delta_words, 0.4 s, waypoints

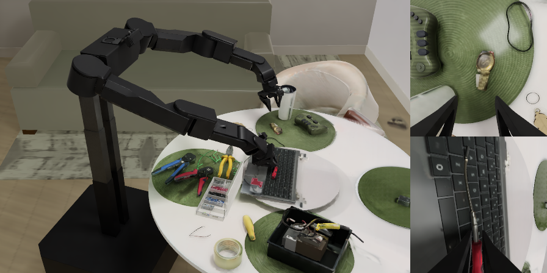R 289 1180 1521, 67 73 14, 74 -62 -27, 13. L 326 1126 1892, 29 94 -19, -87 18 -46, 46. Camera 1244, 0 56 83, 100 0 0

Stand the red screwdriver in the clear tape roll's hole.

R right 8 up 28 near 1 tipright 1 close 13 L right 0 tipaway 0 open 2
